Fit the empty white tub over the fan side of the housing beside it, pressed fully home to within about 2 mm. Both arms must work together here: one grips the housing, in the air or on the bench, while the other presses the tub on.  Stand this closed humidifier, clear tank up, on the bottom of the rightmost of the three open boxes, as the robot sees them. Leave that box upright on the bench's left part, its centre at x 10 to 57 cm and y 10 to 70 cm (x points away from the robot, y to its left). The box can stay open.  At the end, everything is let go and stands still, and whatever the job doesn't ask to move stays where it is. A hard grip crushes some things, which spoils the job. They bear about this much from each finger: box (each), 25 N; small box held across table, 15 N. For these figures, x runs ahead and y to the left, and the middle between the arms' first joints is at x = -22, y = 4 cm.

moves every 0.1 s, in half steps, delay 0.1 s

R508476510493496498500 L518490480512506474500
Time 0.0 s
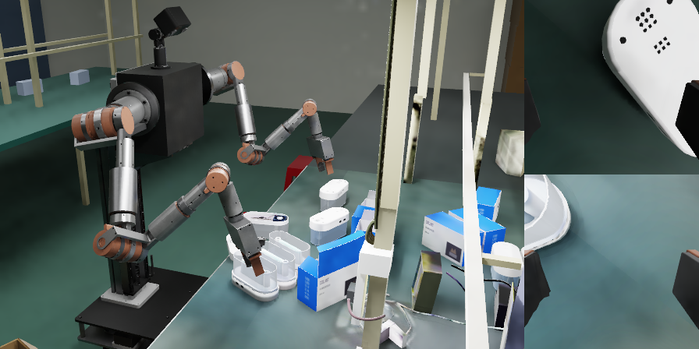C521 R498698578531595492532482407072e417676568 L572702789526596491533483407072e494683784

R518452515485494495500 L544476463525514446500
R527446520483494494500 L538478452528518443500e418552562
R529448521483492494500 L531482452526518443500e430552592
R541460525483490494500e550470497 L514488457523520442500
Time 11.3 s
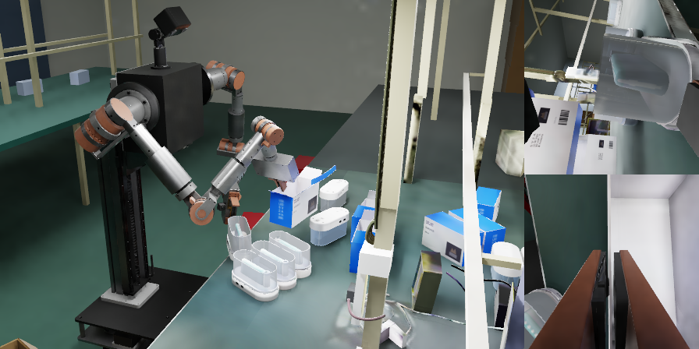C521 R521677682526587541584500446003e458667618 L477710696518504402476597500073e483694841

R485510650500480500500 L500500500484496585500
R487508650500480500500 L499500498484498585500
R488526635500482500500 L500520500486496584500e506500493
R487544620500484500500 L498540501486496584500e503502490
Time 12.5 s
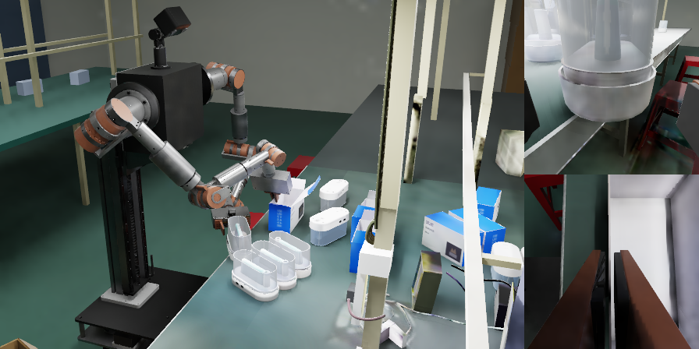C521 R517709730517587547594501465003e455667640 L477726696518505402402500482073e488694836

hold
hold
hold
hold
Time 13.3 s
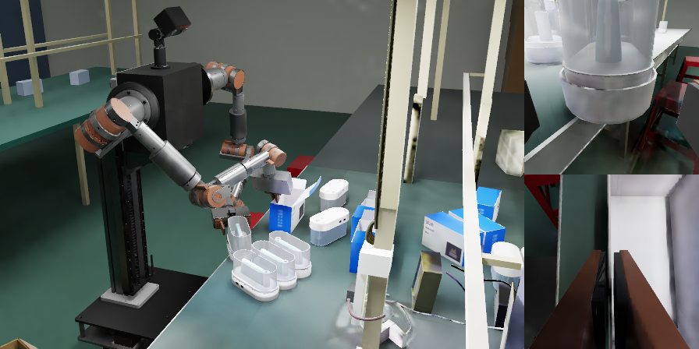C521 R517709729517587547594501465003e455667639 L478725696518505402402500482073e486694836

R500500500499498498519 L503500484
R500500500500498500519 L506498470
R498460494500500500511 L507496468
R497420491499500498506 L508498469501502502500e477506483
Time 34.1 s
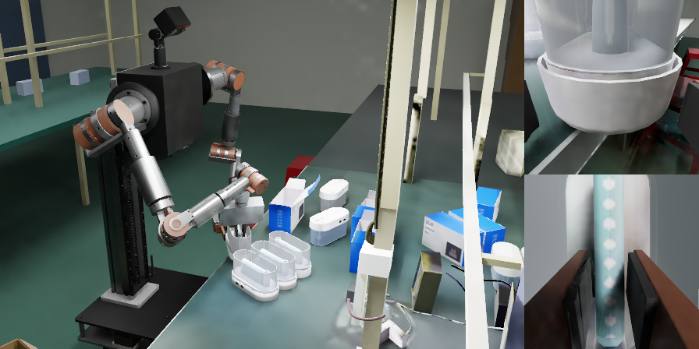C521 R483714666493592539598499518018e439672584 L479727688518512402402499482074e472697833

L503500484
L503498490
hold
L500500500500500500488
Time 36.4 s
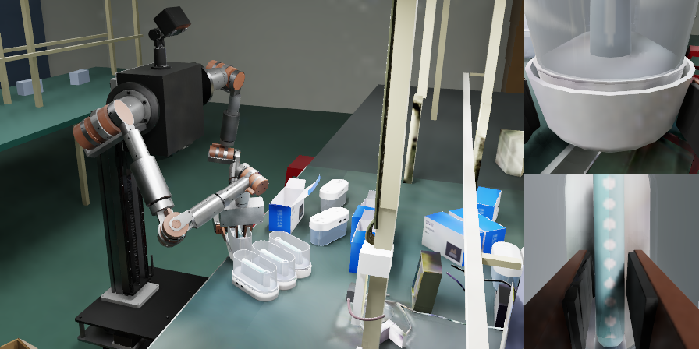C521 R484714666494592539598499518018e439673584 L479727686518514403402499481073e471697831

R499502498 L499496498
L499496498
L499496498
L497496499
hold
hold
hold
L499496498
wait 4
R502500499 L499502498
R502498499 L499506498
R500496500 L499508498
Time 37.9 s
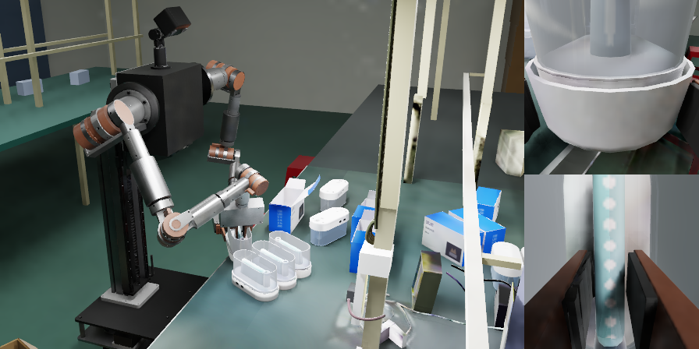C521 R484715665494592538598499518018e439673584 L479727686518513403402499481073e471697831

L500510500
L500506504500500500514
L497500510
R500454500500502500490 L495492527
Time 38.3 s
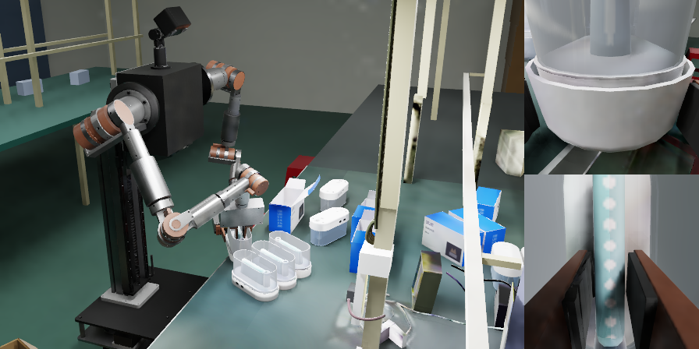C521 R484715665493592538598499518018e439672584 L479727685519512402402499481073e472697831

R500410500500504500490 L493486543
R504398500499504498490 L491486550
R504398500499506498490 L489484551
R510398511499508498490 L491486550
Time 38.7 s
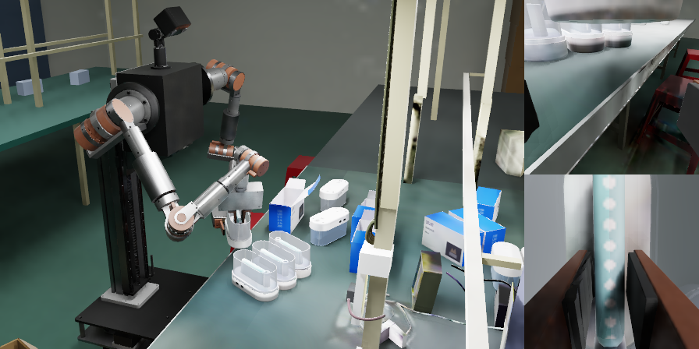C521 R483698665494592538599501515018e446667585 L477724694518512402402499481074e470696840

R518398521499512498490 L490486548
R538420552499520498490 L493492528
R557442579499528496490 L498500507
R562464594497526499490
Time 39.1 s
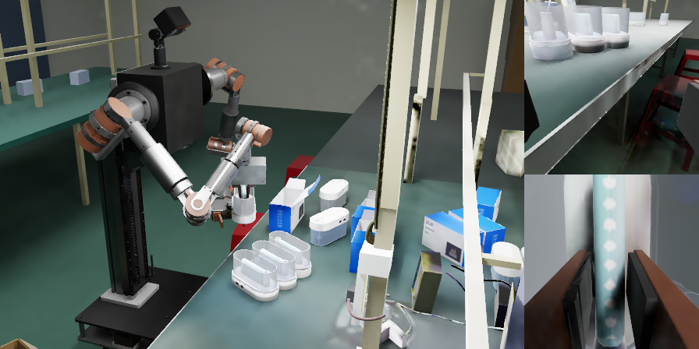C521 R489679673500593537600500501018e458660594 L476721702519512402402499481074e468694848

R566480599497522499490
R565490600499518498490
R565496600500514500490e524476600
R565496600498514501490e523468602
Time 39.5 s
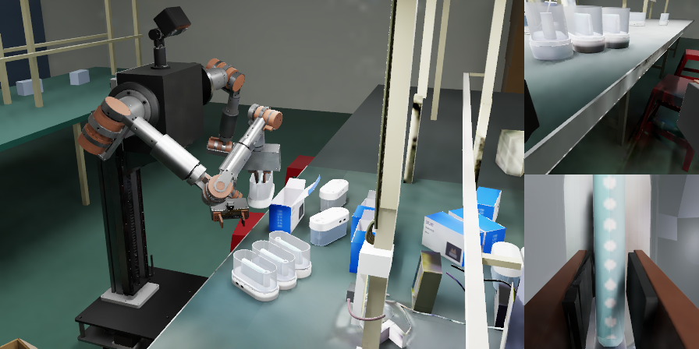C521 R504676694507593535599499484018e468653615 L476721702519512402402499481074e468694848

R563496602498514501490
R565498600498516501490
R563496601499516498490
R553510585499512498490
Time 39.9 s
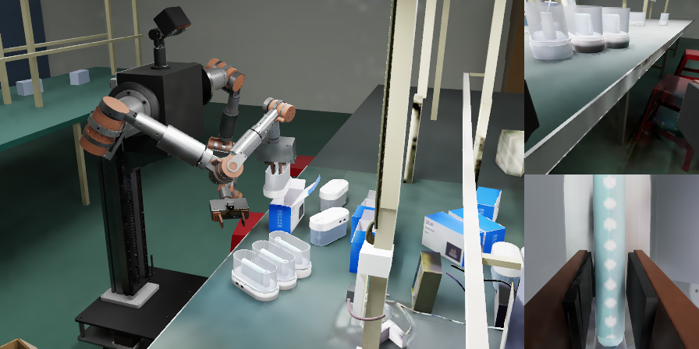C521 R519676716511594533596499471018e472645635 L476721702519512402402499481074e468694848

R543524570498508501490
R521538539e501478527
R502550510e500504494
R501530497
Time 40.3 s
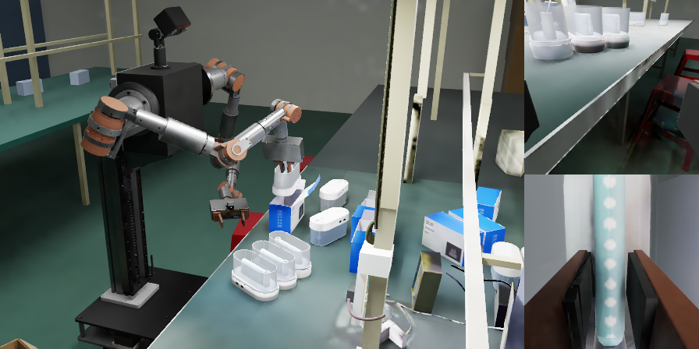C521 R527682728513594532594498466018e472638647 L476721702519512402402499481074e468694848

R499508498
hold
hold
hold
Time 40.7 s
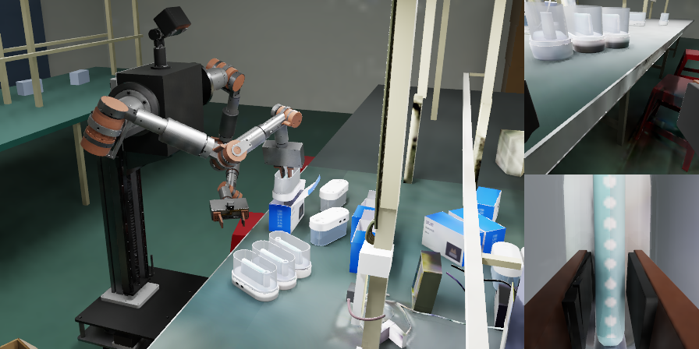C521 R527685727513594531594499466018e472639646 L476721702519512402402499481074e468694848

R503510497497502499490
R505518496496504500490
R501524497
R499528498
R499530498
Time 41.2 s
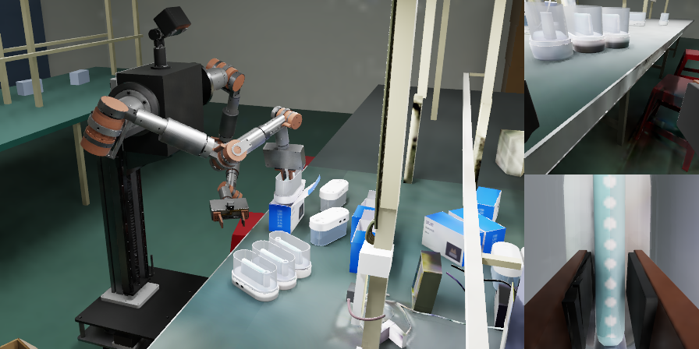C521 R528688727514595529593497464018e472640646 L476721702519512402402499481074e468694848

R500530500e502502489
R500532500e502500489
R501534497
R499544498
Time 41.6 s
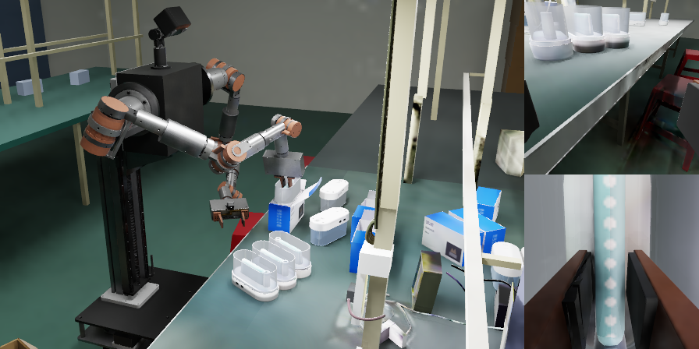C521 R527695727514595529593498465018e471641645 L476721702519512402402499481074e468694848

R497554499
R497556499
R498556501
R498548501
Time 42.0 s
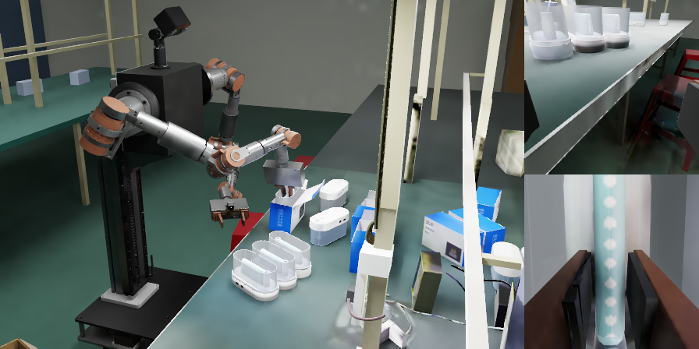C521 R528706727514595529593497464018e469645645 L476721702519512402402499481074e468694848

R497538499
R497530499
R498524501
R498512501e503496497
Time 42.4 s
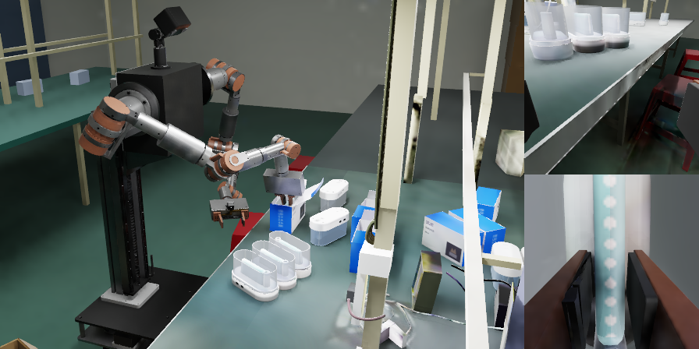C521 R528714726514595529593497464018e468648646 L476721702519512402402499481074e468694848

Re504494494
hold
hold
hold
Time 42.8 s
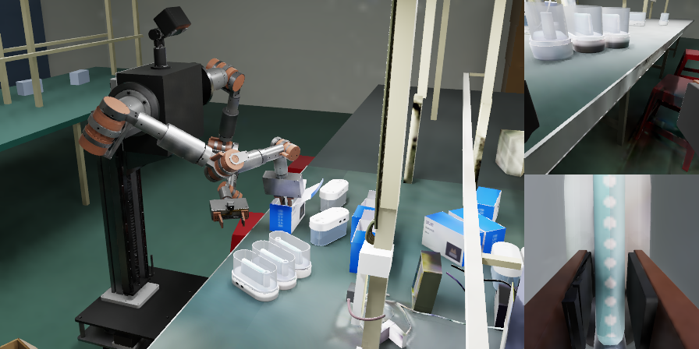C521 R527715727514595529594497465018e468648645 L476721702519512402402499481074e468694848

hold
hold
R502500499500500500514
R500500500500500500514
R500500500500500500506
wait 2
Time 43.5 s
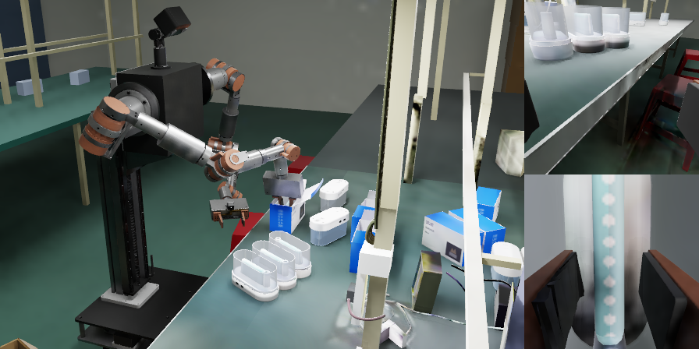C521 R527716727514595529593498465032e468647645 L476721702519512402402499481074e468694848

hold
R500470500
R500440500
R500426496
R499424492
R491430463
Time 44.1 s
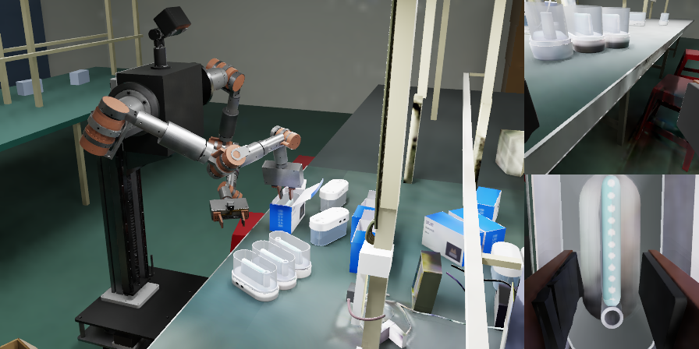C521 R526703726513595529594498465032e470645642 L476721702519512402402499481074e468694848

R481434437
R477440419
R472444412
R471448410
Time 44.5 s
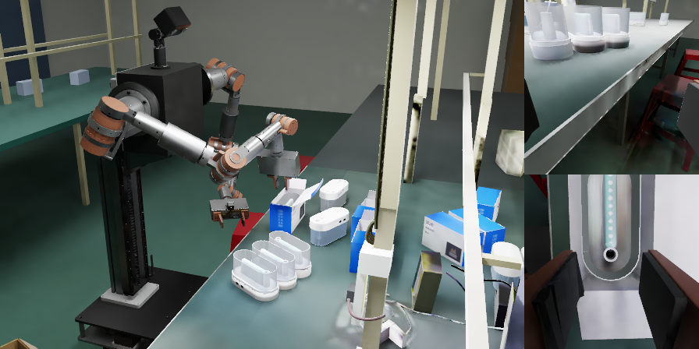C521 R521689713513595530594498465032e473644629 L476721702519512402402499481074e468694848

R474448412
R487470447
R501494487
hold
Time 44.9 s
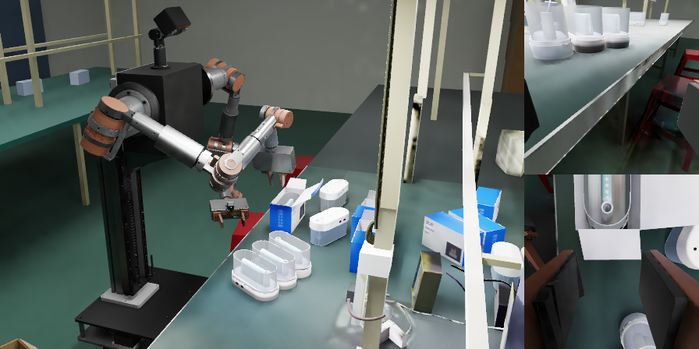C521 R517680698514595529594498465032e473644616 L476721702519512402402499481074e468694848

hold
hold
hold
hold
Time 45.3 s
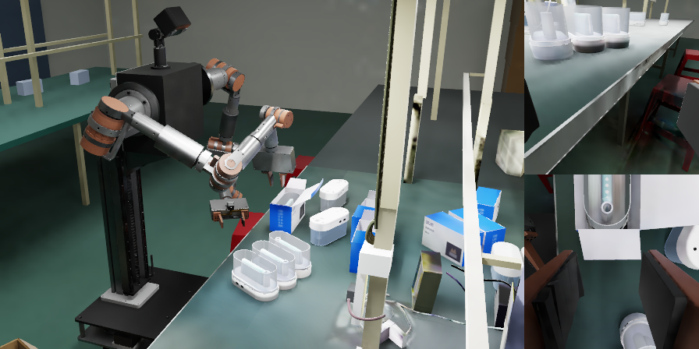C521 R517680698514595529594498465032e473644616 L476721702519512402402499481074e468694848

hold
hold
hold
hold
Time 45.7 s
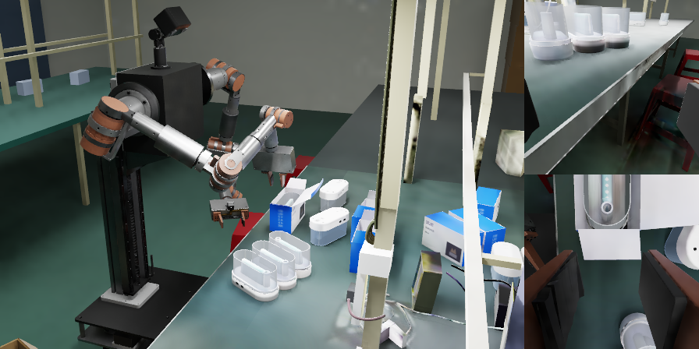C521 R517680698514595529594498465032e473644616 L476721702519512402402499481074e468694848

hold
hold
hold
hold
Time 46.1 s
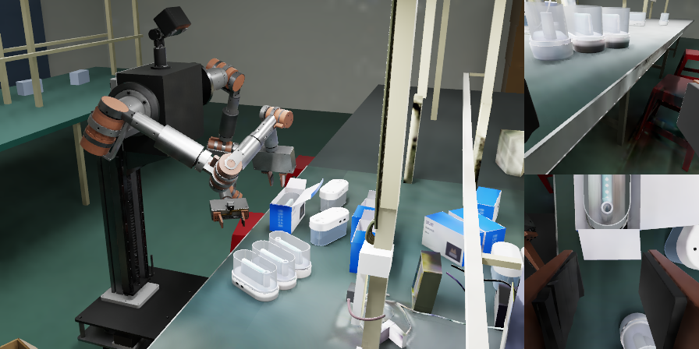C521 R517680698514595529594498465032e473644616 L476721702519512402402499481074e468694848

done
